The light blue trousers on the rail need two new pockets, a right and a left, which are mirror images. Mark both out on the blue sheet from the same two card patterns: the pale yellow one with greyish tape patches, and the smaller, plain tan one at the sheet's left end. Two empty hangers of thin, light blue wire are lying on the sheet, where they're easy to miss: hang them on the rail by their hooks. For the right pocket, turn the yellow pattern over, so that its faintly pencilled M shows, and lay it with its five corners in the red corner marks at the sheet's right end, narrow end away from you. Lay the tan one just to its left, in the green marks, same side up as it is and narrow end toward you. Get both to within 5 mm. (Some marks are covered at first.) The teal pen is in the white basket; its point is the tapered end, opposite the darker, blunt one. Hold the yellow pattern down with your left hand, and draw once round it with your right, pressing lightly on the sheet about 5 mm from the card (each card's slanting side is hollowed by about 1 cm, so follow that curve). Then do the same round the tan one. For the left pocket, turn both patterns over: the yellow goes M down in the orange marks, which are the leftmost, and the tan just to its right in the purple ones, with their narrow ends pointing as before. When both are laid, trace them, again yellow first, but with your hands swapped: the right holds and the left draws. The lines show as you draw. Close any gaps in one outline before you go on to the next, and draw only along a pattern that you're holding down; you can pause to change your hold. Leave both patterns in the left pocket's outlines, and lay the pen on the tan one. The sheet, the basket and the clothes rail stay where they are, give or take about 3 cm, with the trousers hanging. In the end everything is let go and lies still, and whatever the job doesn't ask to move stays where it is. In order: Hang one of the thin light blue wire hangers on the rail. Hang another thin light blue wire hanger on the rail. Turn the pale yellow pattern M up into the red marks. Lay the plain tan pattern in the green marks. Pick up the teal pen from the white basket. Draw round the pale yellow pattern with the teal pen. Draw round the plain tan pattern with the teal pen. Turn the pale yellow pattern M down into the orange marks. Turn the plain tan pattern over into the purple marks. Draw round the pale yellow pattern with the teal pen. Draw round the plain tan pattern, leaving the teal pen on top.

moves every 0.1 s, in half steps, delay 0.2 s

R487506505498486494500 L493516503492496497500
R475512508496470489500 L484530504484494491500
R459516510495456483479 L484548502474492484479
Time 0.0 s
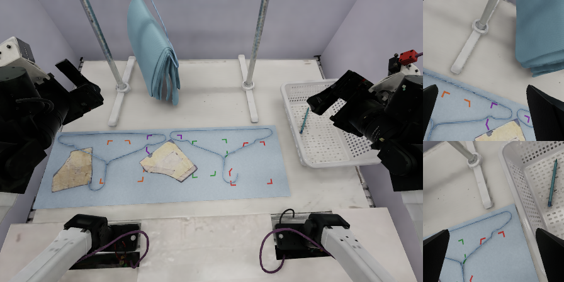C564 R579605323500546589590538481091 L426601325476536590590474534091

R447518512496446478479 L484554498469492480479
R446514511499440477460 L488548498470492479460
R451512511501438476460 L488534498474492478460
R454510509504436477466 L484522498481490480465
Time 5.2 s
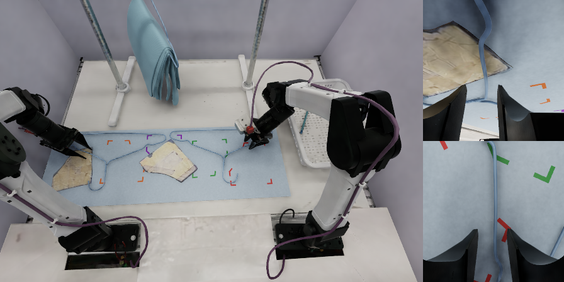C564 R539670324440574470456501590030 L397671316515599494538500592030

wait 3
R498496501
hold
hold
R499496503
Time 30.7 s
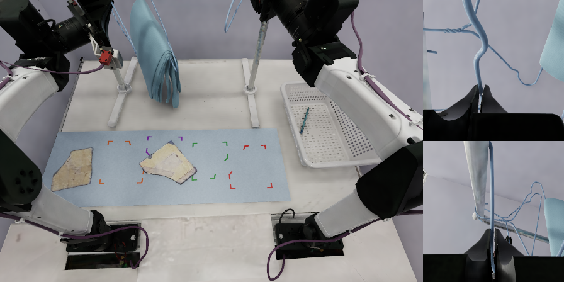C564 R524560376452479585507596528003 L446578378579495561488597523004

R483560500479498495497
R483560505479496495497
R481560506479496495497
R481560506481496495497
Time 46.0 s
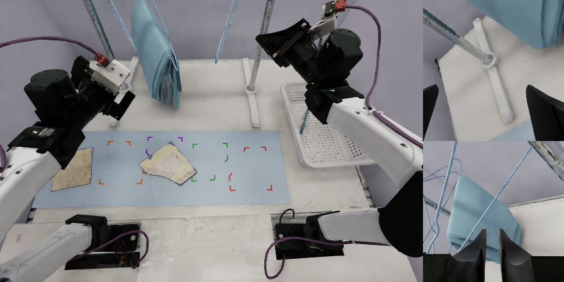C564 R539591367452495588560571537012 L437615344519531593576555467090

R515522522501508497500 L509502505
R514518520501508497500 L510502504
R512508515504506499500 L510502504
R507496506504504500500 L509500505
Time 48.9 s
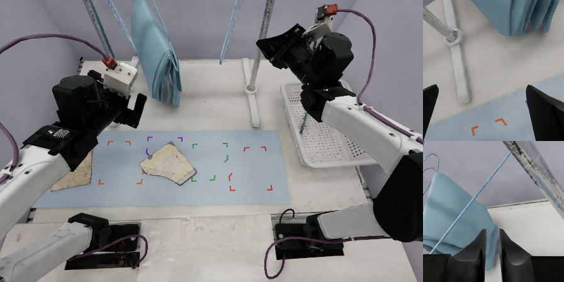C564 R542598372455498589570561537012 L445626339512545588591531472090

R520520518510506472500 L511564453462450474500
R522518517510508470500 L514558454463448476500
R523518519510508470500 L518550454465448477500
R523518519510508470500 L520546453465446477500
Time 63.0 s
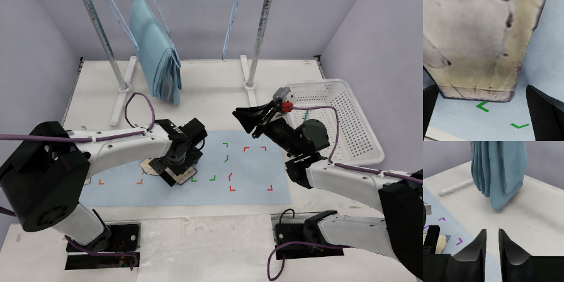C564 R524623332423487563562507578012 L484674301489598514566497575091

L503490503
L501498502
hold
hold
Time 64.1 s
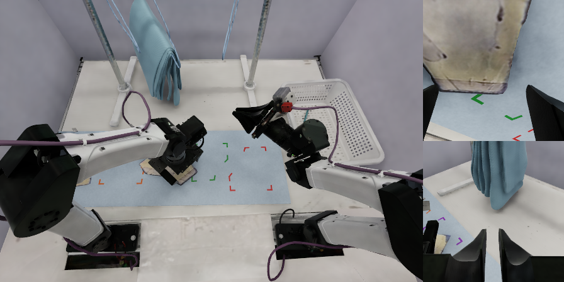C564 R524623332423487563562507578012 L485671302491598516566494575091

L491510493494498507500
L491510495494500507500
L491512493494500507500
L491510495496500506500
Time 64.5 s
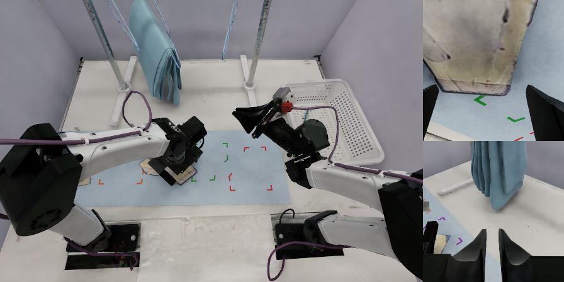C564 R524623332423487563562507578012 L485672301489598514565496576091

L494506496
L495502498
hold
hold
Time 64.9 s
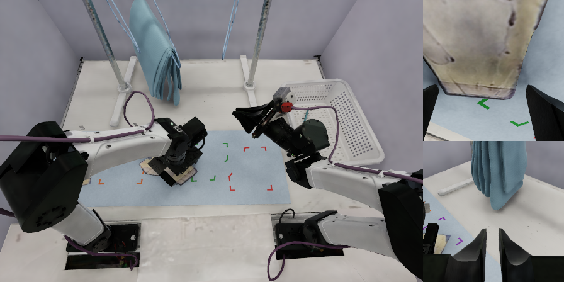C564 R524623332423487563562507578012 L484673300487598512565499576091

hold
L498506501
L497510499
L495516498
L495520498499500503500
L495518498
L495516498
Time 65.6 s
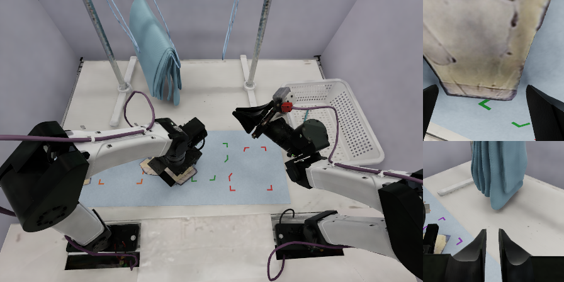C564 R524623332423487563562507578012 L484673300487598512565500576091

L496510500
L498508501
L498508501
L498508501
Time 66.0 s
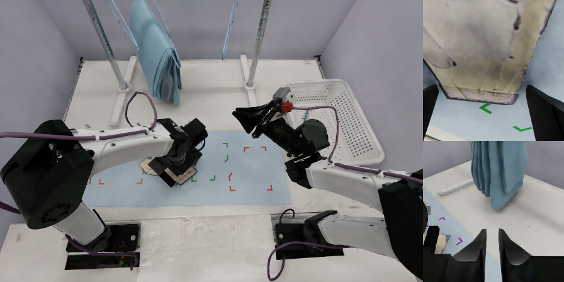C564 R524623332423487563562507578012 L483674300486598511565501576091

L497508499
L495506498
L494506496
L493506494
L501490504505500496500
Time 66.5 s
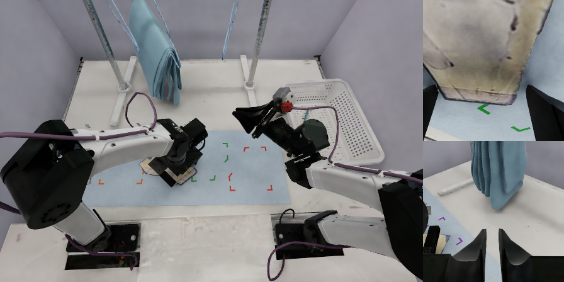C564 R524623332423487563562507578012 L484675300486598512565500576091

L511474513510500492500
L511476513510500492500
L511476513508500493500
L511478511506500493500
L510478509506500493500
L510478509506500493500
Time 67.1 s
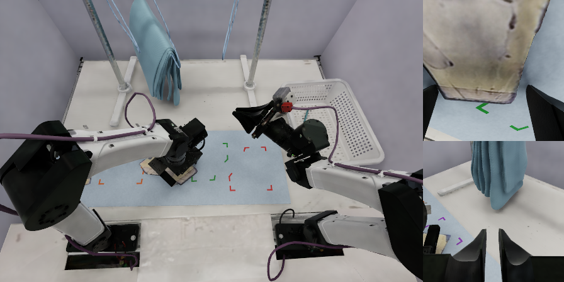C564 R524623332423487563562507578012 L484674301487598513565499576091

L510478509506500493500
L510480509504500494500
L507486506
L506494504
L506496504
L506496504
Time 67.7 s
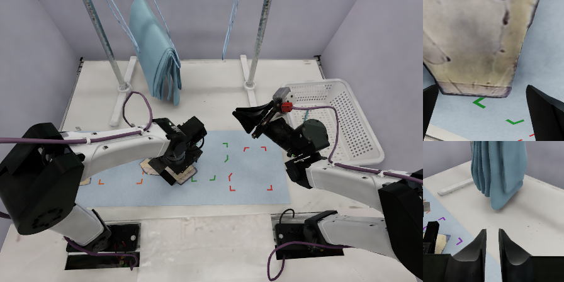C564 R524623332423487563562507578012 L484672302489598515565496576091

L506496504
L505498502
hold
hold
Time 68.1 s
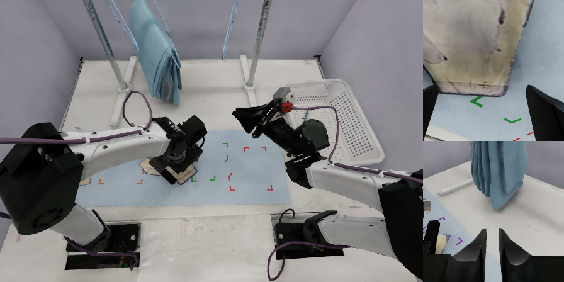C564 R524623332423487563562507578012 L485672302490598516565495576091

hold
L498504494496500501500
L492508490495500504500
L489510487493500505500
L485512484490498508500
L484514482490498508500
L484514482490498508500
L488514485492500507500
L489514487492500507500
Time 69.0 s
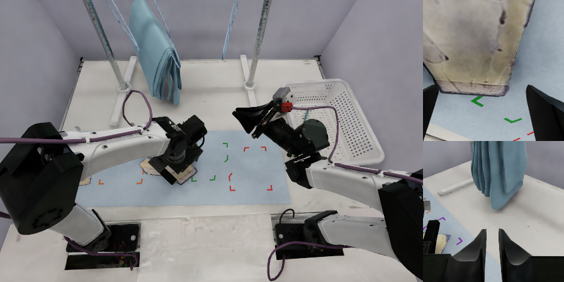C564 R524623332423487563562507578012 L485671302489598515565496576091

L490514487493500505500
L491512488493500505500
L491512488493500505500
L491512488493500505500
L492510490495500504500
L495504493
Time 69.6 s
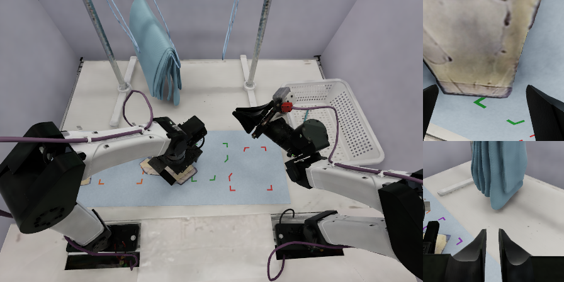C564 R524623332423487563562507578012 L484672301488598514565498576091

L497500497
L497500497
hold
hold
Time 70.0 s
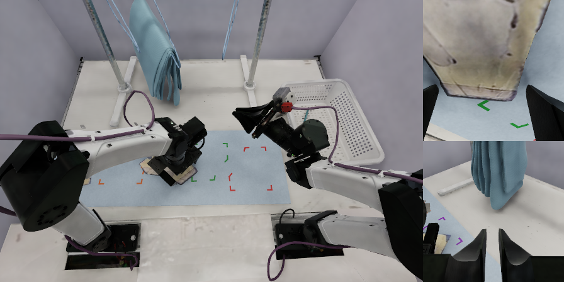C564 R524623332423487563562507578012 L483673301486598512565500576091

hold
L499506498
L499510496
L499514496
L499518496
L502516499
L503514501
L503512501
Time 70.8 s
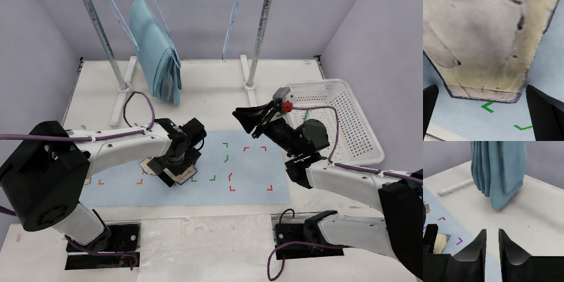C564 R524623332423487563562507578012 L483674300486598511565501576091

L503510501
L503508501
L503508501
L503508501
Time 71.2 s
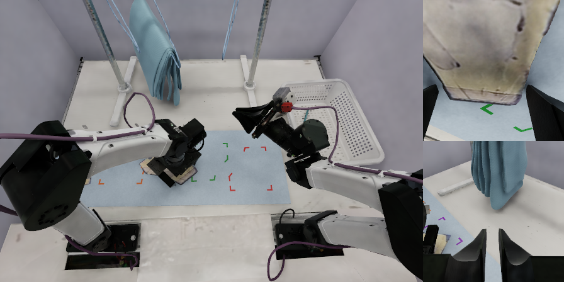C564 R524623332423487563562507578012 L483674300486598511565500576091

L502506499
L502504499
L500504500
L504504505
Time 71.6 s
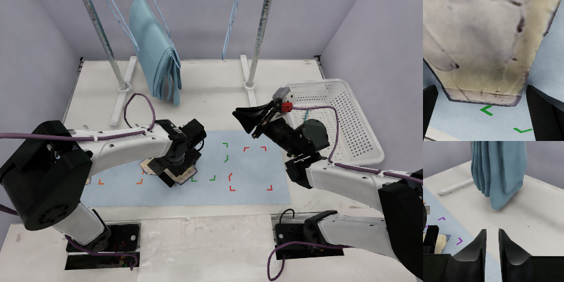C564 R524623332423487563562507578012 L483675300486598512565500576091

L507504508
L511504513
L515504516
L515504516
L515504516
L515506516
L515506516
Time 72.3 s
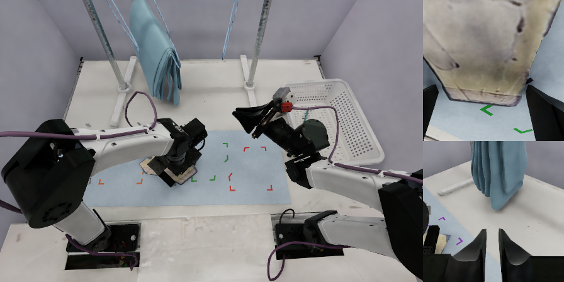C564 R524623332423487563562507578012 L483675300485598510565502576091

L515506516
L515506516
L515506516
L515506516
L518506519
L522506523
L526506526
L528506532
L526506528
L523506525505500496500
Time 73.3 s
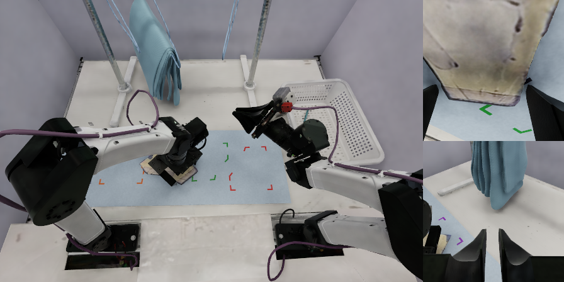C564 R524623332423487563562507578012 L483675301484598509565503576090

L520508522505500496500
L517508521505500496500
L517508521505500496500
L517508521505500496500
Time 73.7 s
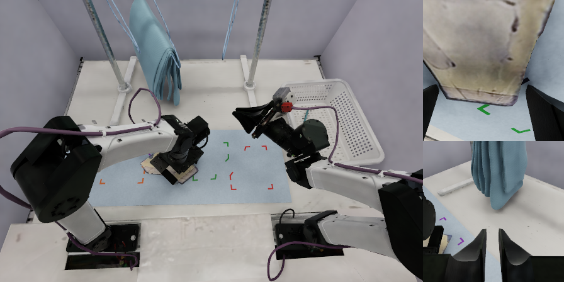C564 R524623332423487563562507578012 L484674301484598509565504576090

L517508521505500496500
L517508521505500496500
L517508521507500495460
L517508521507500495460
L513506516505500496460
L505508507502500499460
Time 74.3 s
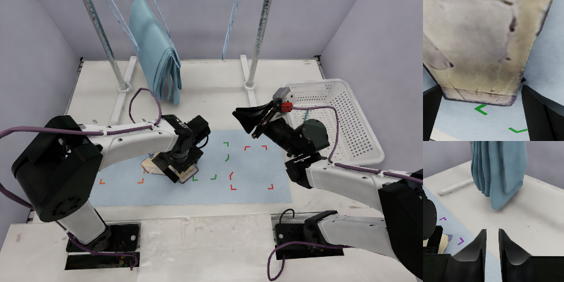C564 R524623332423487563562507578012 L485674302485598510565502576068

L501508504501500502460
L496504500499500503464
L493504498500500504484
L490504497498500505494
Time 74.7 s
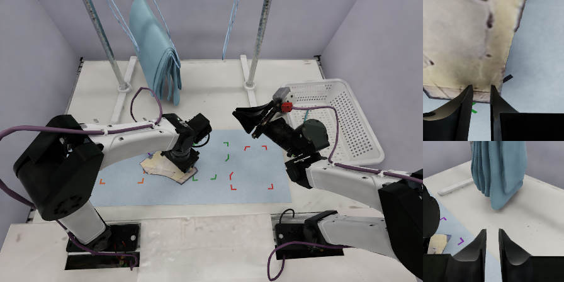C564 R524623332423487563562507578012 L487674304487599512565499576016

L489504494498500505500
L489504494498500505500
L489504494498500505500
L484488487
L483474483501500502500
L485450489500500504500
L489426494498500505500
L490428497
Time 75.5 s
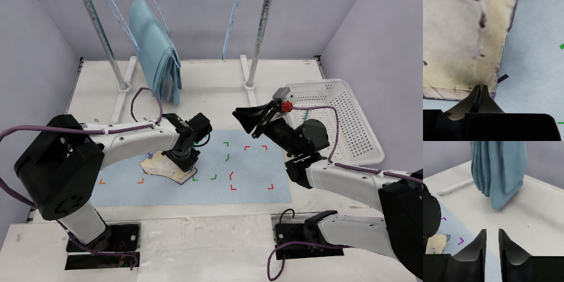C564 R524623332423487563562507578012 L488674305488599513565498576000

L496436501
L492454497
L486464493
L491464495
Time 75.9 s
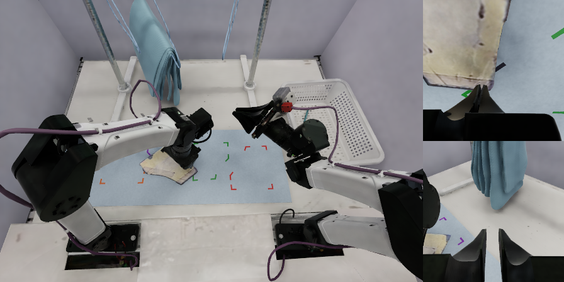C564 R524623332423487563562507578012 L488670305487599511565500576000

L493464498
L496466501
L499476503
L499490503
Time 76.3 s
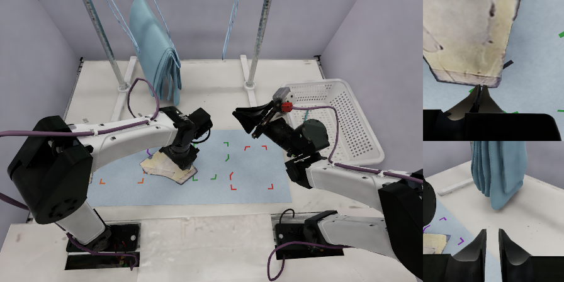C564 R524623332423487563562507578012 L487667304486598510565501576000

hold
L498504501
L499504503
L501504502
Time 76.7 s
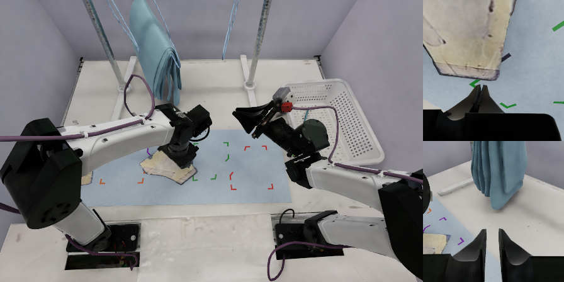C564 R524623332423487563562507578012 L487664304486598511565500576000

L501504502
L501504502
L503504501
L503504501
L501504502
L501504502
L501504502
L503504501
L501504502
L500504500
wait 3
L495508493498500501523
L491514488498500501523
L484520482498500501540
L480524478499500503525
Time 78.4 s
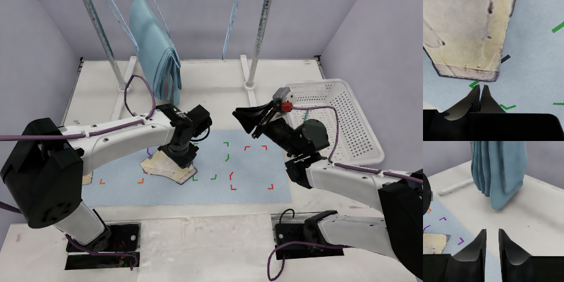C564 R524623332423487563562507578012 L487665304486598512565500576002

L480524476498500501540
L484516482502500499526
L491508488503500497517
L494504491505500496513
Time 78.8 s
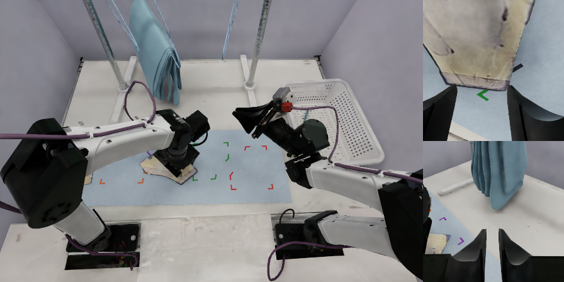C564 R524623332423487563562507578012 L484669302485598510565502576051

L496504495505500496512
L495502493503500497509
L496504495503500497513
L498508494502500499512
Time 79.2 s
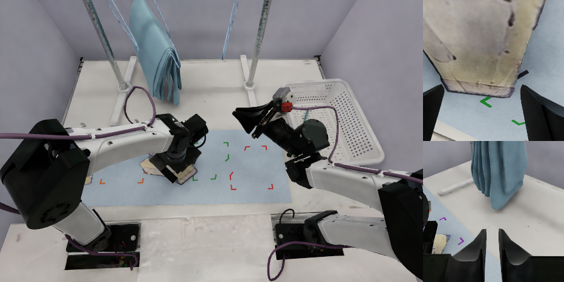C564 R524623332423487563562507578012 L484672301485598511565501576079

L497506493502500499509
L495504493
L493504492
L493502492
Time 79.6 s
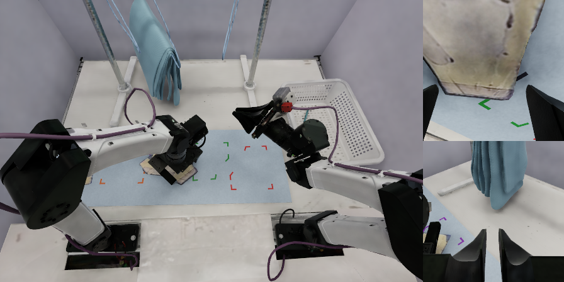C564 R524623332423487563562507578012 L484672301486598512565500576091

L492502490
L492502490
L493500492
L496498495
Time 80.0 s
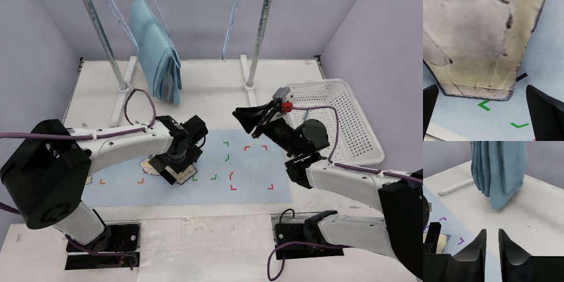C564 R524623332423487563562507578012 L484673301486598512565500576091

L500494500
L500494500
L503494501
hold
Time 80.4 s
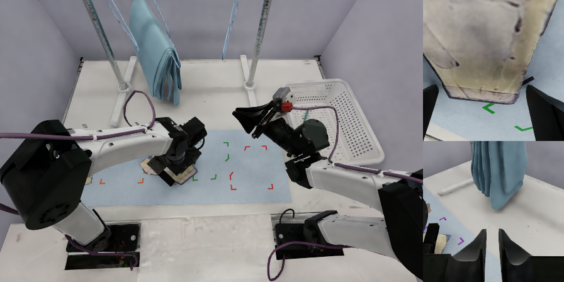C564 R524623332423487563562507578012 L483674301485598511564501577091

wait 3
L499506498
L497510497497500503500
L496514495495500504500
L495520493494500507500
L493518494494500507500
L495518493493500505500
L495516493495500504500
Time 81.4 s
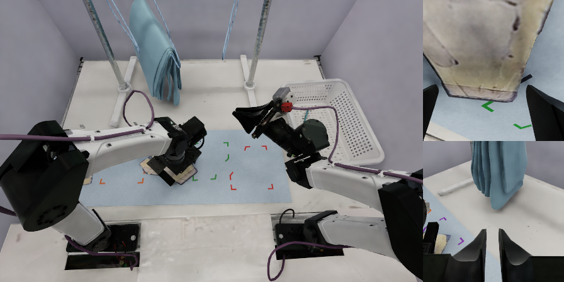C564 R524623332423487563562507578012 L483673301486598512564500577091

L496514495
L496514495
L496514495
L496512495
L497508497
L499504498
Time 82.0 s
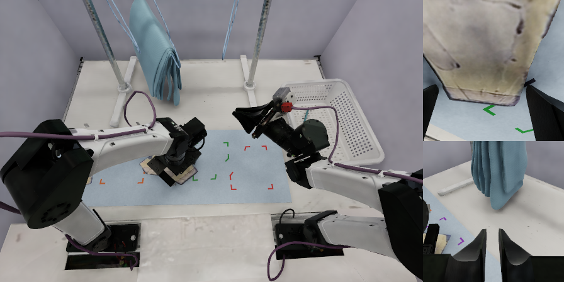C564 R524623332423487563562507578012 L482674300484598511564502577091

L499504498
L499504498
L499504498
L499504498
L500504500
L503506501500500500500
L503506501500500500460
L503506501500500500460
L499504498498500501460
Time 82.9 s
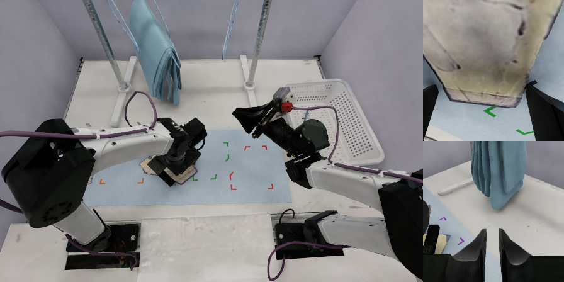C564 R524623332423487563562507578012 L483675300484598511564502577088

L499504496498502501460
L499504496498502501460
L503490503503500497490
L507474508508500493490
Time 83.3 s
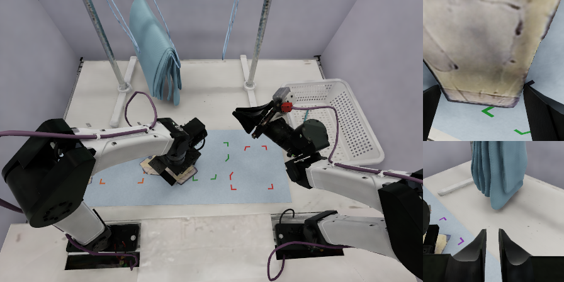C564 R524623332423487563562507578012 L483675301485598511564502577085

L503450503503500497490
L499426496498502501490
L499426498
L503434503501502497460
L502456499503500497460
L499468498501500497460
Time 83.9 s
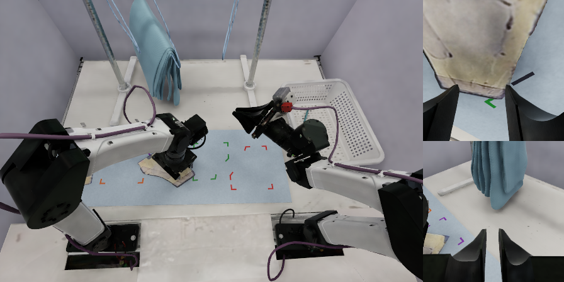C564 R524623332423487563562507578012 L483670300483598509564504577045

L500500500500500500469
L500500500
hold
hold
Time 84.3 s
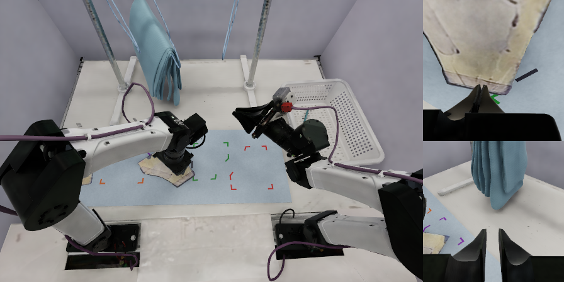C564 R524623332423487563562507578012 L482669299481598508564506577000

L503500501503504497521
L502502499506506493521
L502504499509510490540
L501502497510512487524
L506496504513514484538
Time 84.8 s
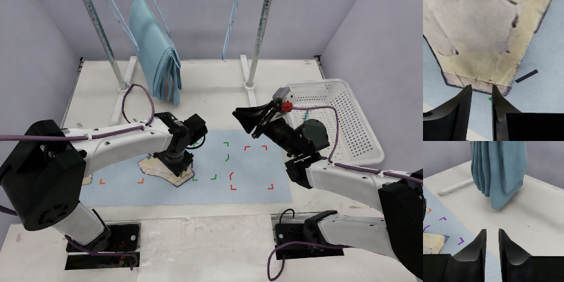C564 R524623332423487563562507578012 L481670299482598508564506577022

L511494506513514484523
L511498506510512487525
L511500506507510491510
L510504504503508492516
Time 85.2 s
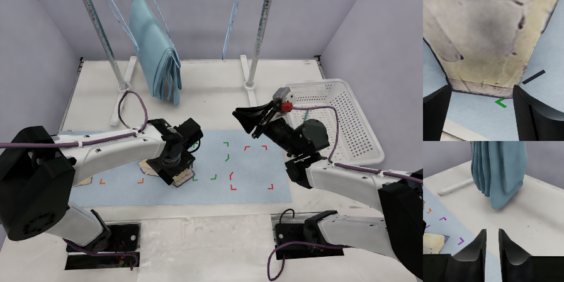C564 R524623332423487563562507578012 L480671298486598512567501575063

L509504505502508495510
L508506503500506496516
L505508502499506498510
L504508500499504498507
